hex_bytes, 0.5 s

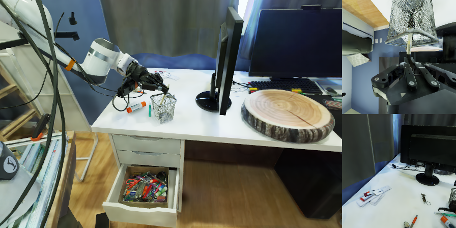R -26 341 661, 84 36 -40, 43 1 90, 10. Camera 500, 0 58 82, 100 0 0

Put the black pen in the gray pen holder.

8A97FC844800800800FFF
